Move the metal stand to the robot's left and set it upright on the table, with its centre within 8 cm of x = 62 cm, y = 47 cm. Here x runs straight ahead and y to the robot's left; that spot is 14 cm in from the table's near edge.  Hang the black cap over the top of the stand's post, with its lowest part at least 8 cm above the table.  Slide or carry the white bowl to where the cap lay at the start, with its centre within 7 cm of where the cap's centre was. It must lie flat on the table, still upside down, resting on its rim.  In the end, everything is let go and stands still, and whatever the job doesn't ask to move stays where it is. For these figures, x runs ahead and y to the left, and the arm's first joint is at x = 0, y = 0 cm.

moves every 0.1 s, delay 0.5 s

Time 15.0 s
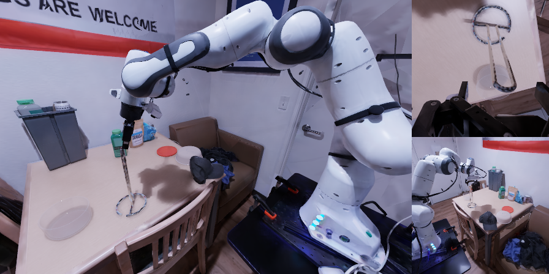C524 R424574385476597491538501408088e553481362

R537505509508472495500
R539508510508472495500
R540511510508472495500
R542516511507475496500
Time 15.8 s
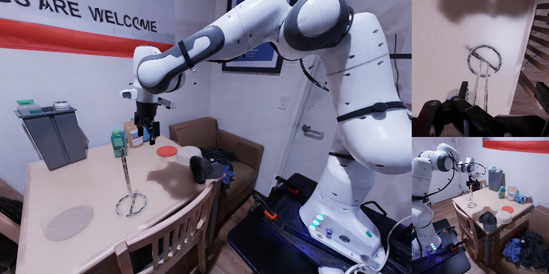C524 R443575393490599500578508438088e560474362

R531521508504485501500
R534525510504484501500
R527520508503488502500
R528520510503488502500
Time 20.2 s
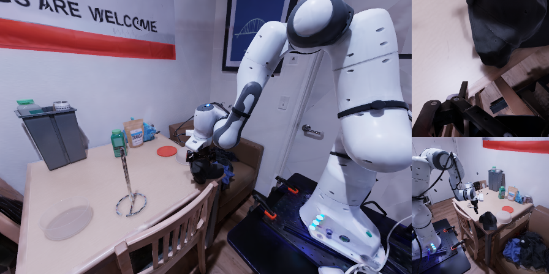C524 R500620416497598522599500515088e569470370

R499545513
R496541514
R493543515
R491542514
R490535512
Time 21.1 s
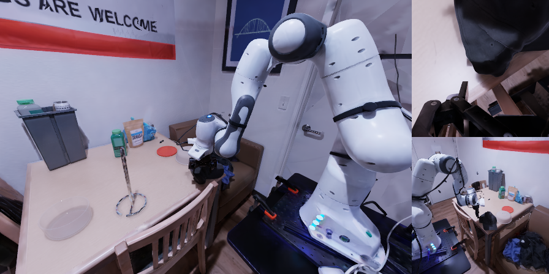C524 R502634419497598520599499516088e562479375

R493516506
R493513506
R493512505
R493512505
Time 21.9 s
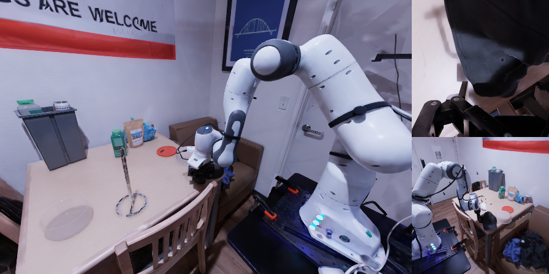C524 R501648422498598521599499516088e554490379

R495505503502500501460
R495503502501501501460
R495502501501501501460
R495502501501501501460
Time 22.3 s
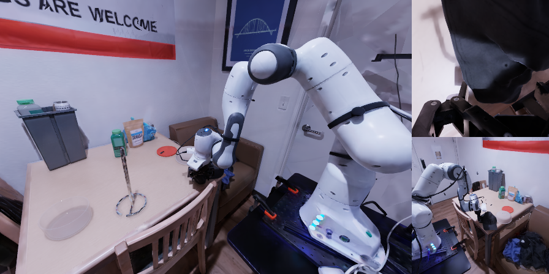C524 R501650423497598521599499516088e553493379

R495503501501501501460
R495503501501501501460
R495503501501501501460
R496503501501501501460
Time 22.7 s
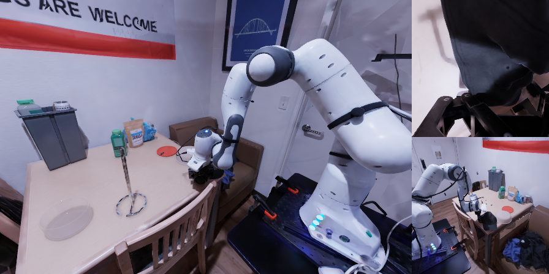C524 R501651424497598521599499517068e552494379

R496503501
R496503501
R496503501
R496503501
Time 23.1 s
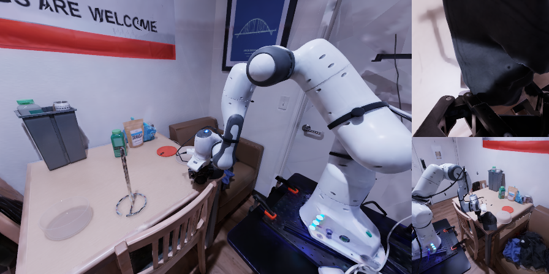C524 R501651424497598522599499517066e552494379

R496503501
R496503501
R496503502
R496503502
R496503501
R496503502
R496503502
R496503502
R496494501
R496485502
R496467502
R496449502
R496429502501500501460
R498416501500500500460
R500410495500500499460
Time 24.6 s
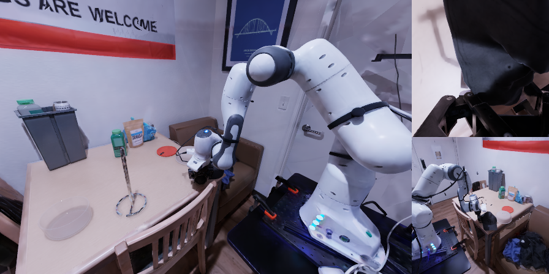C524 R501651423497598522599499516064e552493379

R501410490500501499460
R496413483500503500460
R492417478500504501460
R488420475500505502460
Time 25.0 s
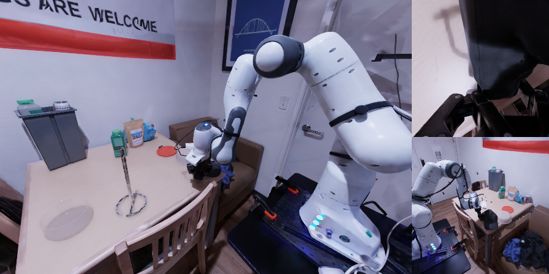C524 R497640424495597523599501516048e557486377

R486423475500505502490
R485424476500505503490
R484425478500506503490
R483425479501506502490
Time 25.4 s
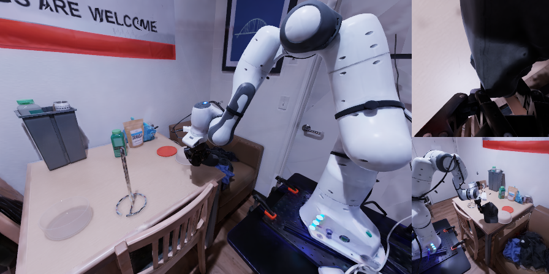C524 R493616423493597523599504514043e569472372

R480426480501506502490
R473429477501507503490
R468432474501507503490
R460441469501508503490
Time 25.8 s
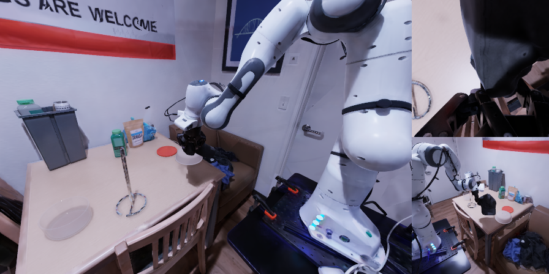C524 R483591415488597523599510509042e579462362

R454448465501509504490
R455462467501509503490
R458474471500508502490
R460483477501508501490
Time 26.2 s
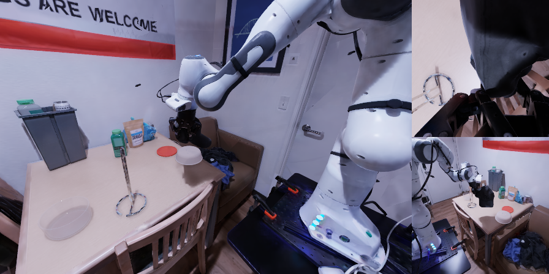C524 R476574409484596524599515506042e584458356

R469490489501507500490
R467494490502507500490
R465495488502507501490
R460495484502507501490
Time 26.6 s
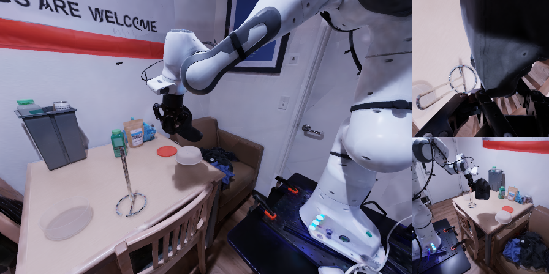C524 R462558395480595525598521501042e584458352

R467495487502506500490
R466495486503506500490
R463495486503506501490
R459495484503507501490
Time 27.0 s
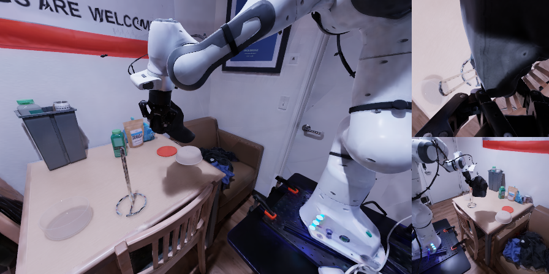C524 R452556389478594524597523497042e579460353

R466496488503506501490
R465496488503506501490
R463496487503507501490
R458495485503507502490
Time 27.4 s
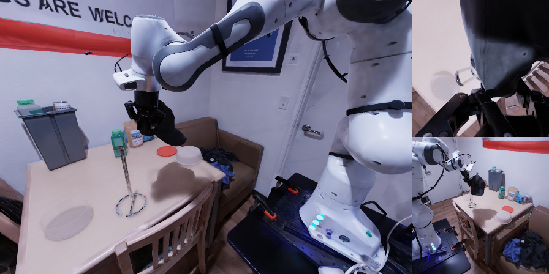C524 R443556382477594525597525495042e572463353

R465495489502507501490
R464496489502507501490
R462496489503507502490
R459495488503507502490
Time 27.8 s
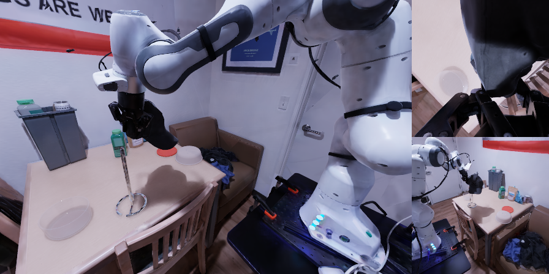C524 R433556375475593526596527493041e565468353

R465495491503507502490
R467496493503507501490
R471495497504507501490
R473495500504507501490
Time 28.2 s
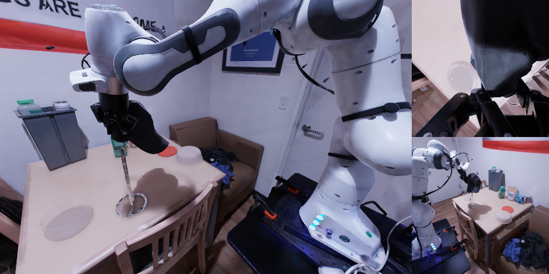C524 R425556368474593526595529491041e559472352

R476495501504507502490
R480495503503506502490
R483495505503506501490
R486494506503506501490
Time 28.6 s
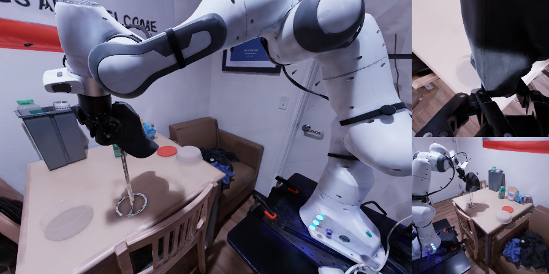C524 R415556361473593526595531489041e552479350

R488494507504506501490
R488494506504506501490
R489494506504506500490
R491494507503506500490
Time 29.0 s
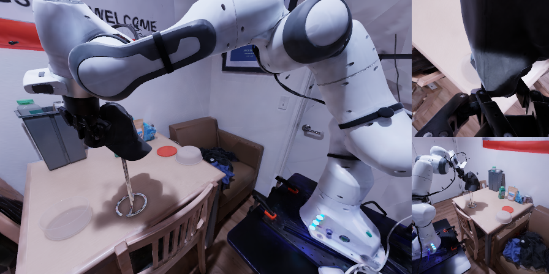C524 R410557358472592527594532488041e548484349

R493494509503506500490
R496495511503506500490
R497495512503506500490
R498495512503506500490
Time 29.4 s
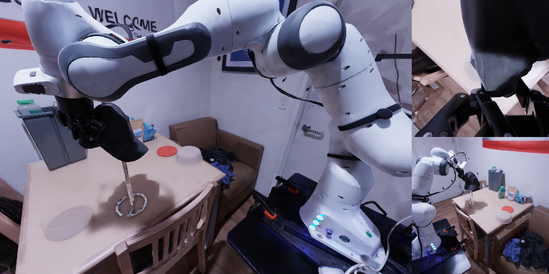C524 R407557356472592527594533487041e545487348

R499495512503505500490
R499495509503504500490
R499497506502503500490
R499499502
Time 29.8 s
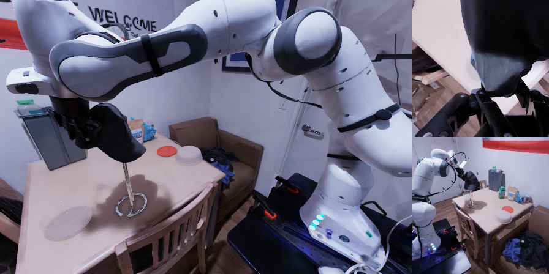C524 R405557355472592527594533487041e544489347

hold
hold
hold
hold
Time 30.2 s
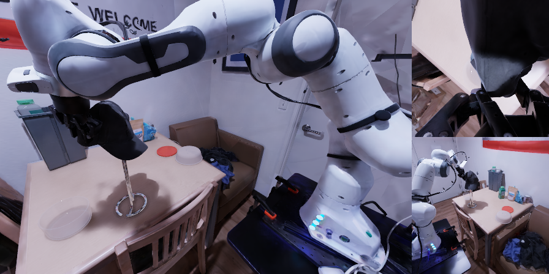C524 R405555358473591530593533484041e543490347

hold
hold
R501509500
R501518500
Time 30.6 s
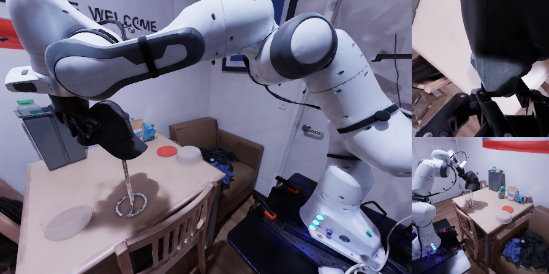C524 R405555358473591531593533483041e542491347

R502533500500500499490
R502544500
R500540499
R499542498
R500542498
R500536498
R501538498
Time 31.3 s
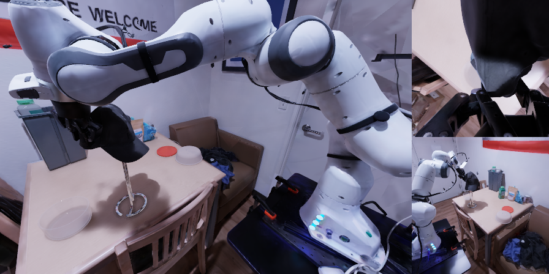C524 R406562359476592531593531482041e541493347

R501538497
R502536497
R501525497
R501521498
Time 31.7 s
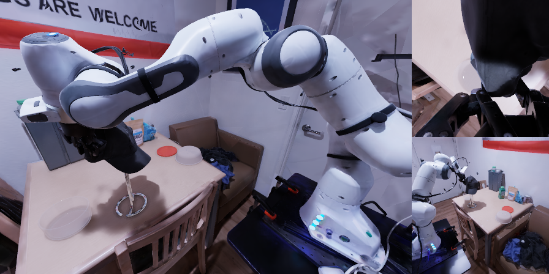C524 R406575359476592532594530482041e540496347

R501517498
R501517498
R501517498
R501513497
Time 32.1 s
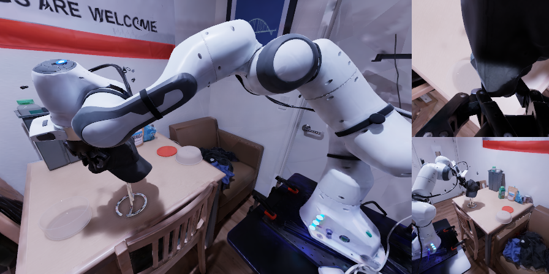C524 R406584359476592532594530482041e538498348

R501511497
R501510497
R501510498
R501511498
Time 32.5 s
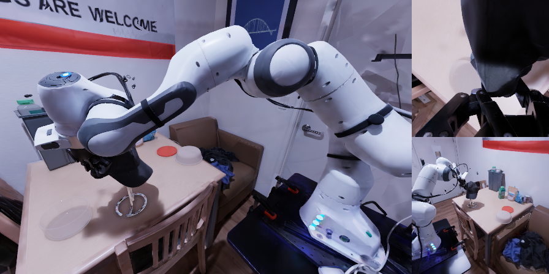C524 R407590359476592532594530482041e538500348

R501511498
R501508498499499502540
R500506497499499502540
R500503497499499502540
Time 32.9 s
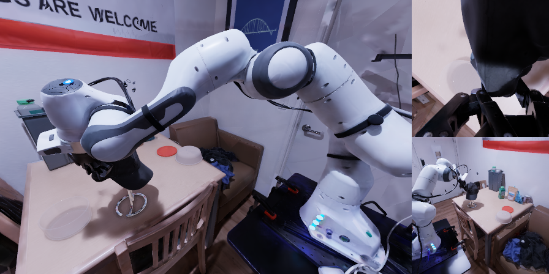C524 R407593359476592532594530482041e537501348

R500502497498499502531
R500502498498499502521
R500502498498499502512
R501503498
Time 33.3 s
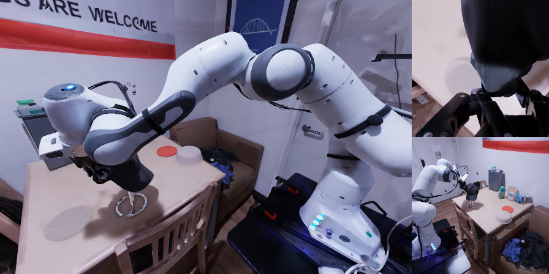C524 R407595359476592532594530482045e537502348

R503502499
R503501500
R503499501
R503497500
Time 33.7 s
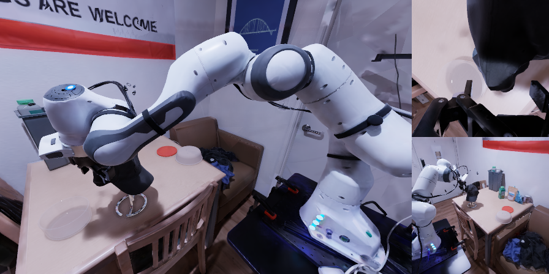C524 R406595358475592532593531483080e537502348

R503497499
R502497498
R502498498
R501500498
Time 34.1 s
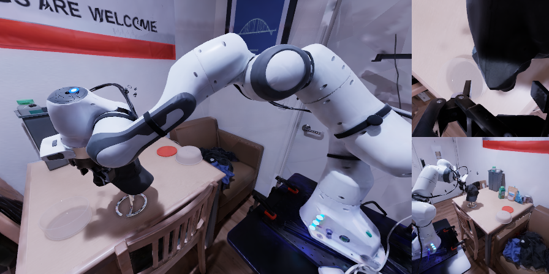C524 R406597358474592531593532483080e537502348

hold
hold
hold
hold
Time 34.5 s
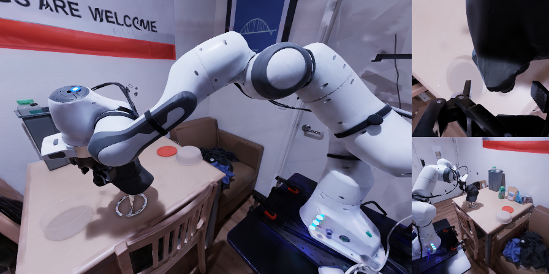C524 R407596359474592531593532483080e537501348

hold
hold
hold
R502488494
R505476487
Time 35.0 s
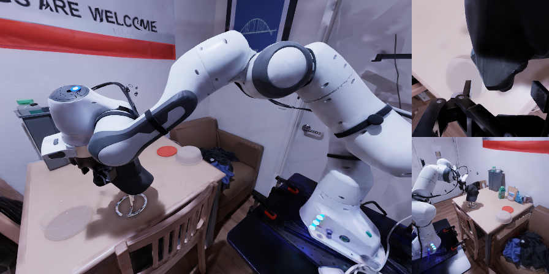C524 R407596358474592530593532483080e538500348

R510455480501500500508
R517439476501500499508
R521428490502501498506
R523424506502501497500
R525442525502501496500
R526462538501500495500
R526479545501499495500
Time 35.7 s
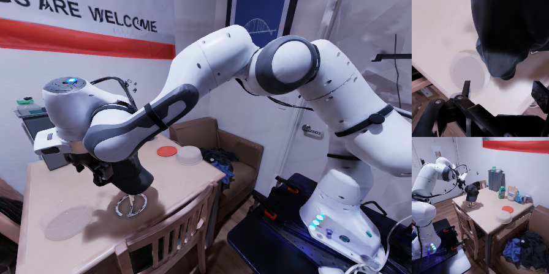C524 R406589354472592529593533483085e539497348

R520492535501499495500
R520499533500498495500
R520501532500498495500
R521501537500498495500
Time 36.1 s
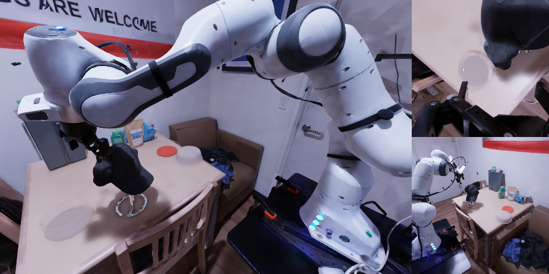C524 R410567355473592530592533481088e545487347

R517499531500498496500
R518498533500498496500
R518498535499498496500
R520499539499498496500
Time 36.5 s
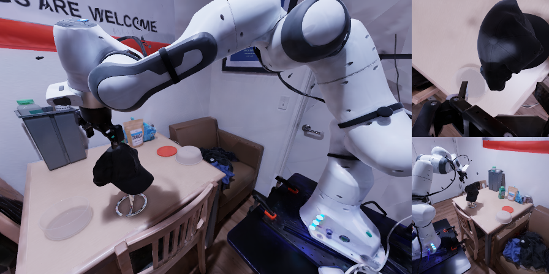C524 R415564367476592530593531481088e549482351

R516499532499498497500
R517500533500498497500
R517501533500498496500
R518502537500497496500
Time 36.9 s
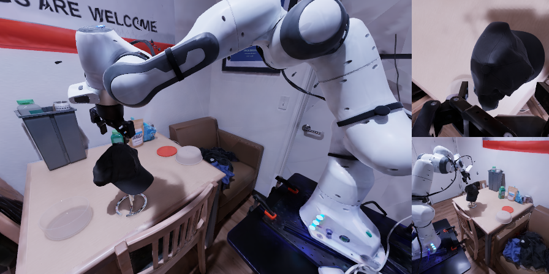C524 R420565378480593530594527480088e551481355

R515501531500498497500
R516503533499498497500
R517505535499498497500
R519506539500498497500
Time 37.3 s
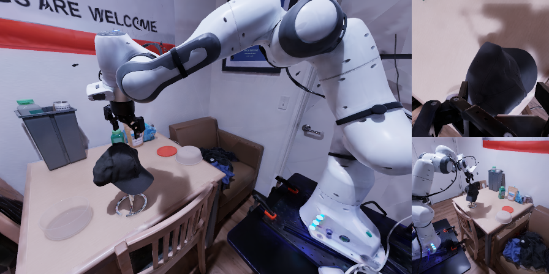C524 R425566389483594529595524479088e553480359

R515504532500498497500
R515507532500498498500
R515509534500497498500
R517512538500497498500
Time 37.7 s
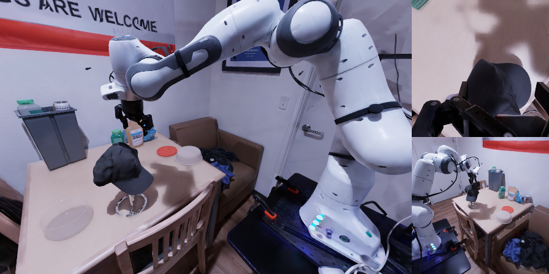C524 R430567401486595528596521479088e555479363

R513510532
R512512533500498499500
R512515534
R513518538500498498500
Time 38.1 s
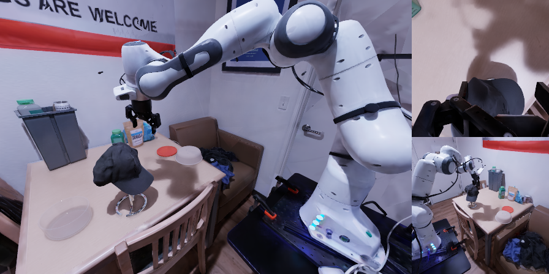C524 R436570411489596527596517478088e556479366

R509516531
R509518533
R509519534500497499500
R511521539500497499500
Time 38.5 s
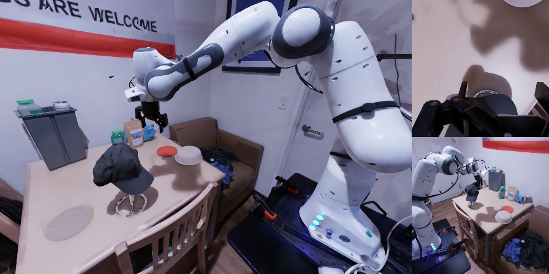C524 R441573421491596527596515478088e558480370

R508517532
R508517534500498499500
R508518535
R510520539500498498500
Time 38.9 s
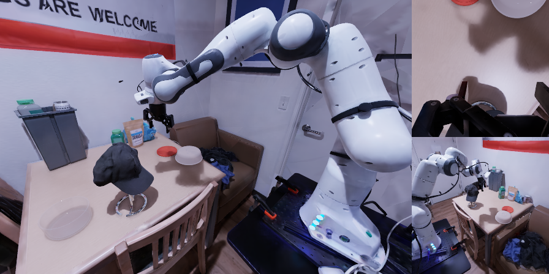C524 R446577429493596527597513478088e559481373

R505516534
R505517536
R504518539500497499500
R507520543
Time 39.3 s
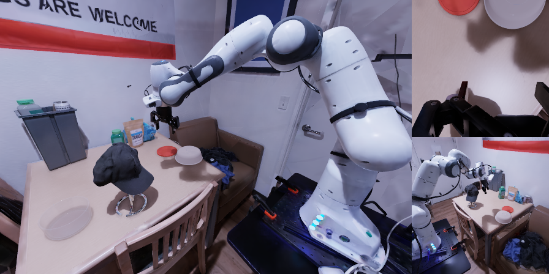C524 R452583440495596526597511478088e559483377

R503517536
R504518538500498499500
R504519539
R506520543500498499500
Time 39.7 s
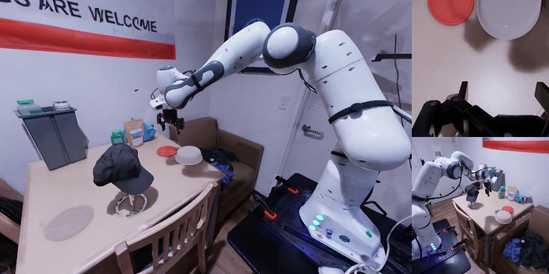C524 R457587448497597526597509477088e560485380

R503517536
R505518538500498499500
R506519540500497498500
R508520544500497498500
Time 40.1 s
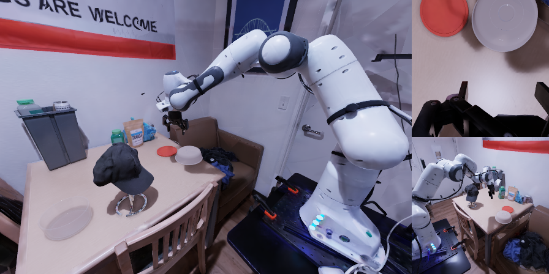C524 R462592459499597525597507477088e560489385

R505517537500498498500
R507519537500498497500
R508520538500498497500
R510520540499498496500
